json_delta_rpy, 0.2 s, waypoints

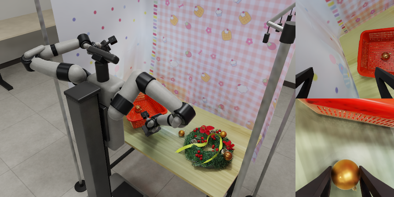R 228 -81 40, 27 50 -82, 94 -34 10, 38. L 274 255 446, 80 3 -60, -29 -86 -43, 89. Camera -653 -834 1085, 63 54 -56, 65 -76 0

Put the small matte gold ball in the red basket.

{"right": {"position": {"x": -1.7, "y": -16.5, "z": 39.4}, "rotation": {"roll": -3.9, "pitch": 1.0, "yaw": 1.6}, "grip": 0.37}}
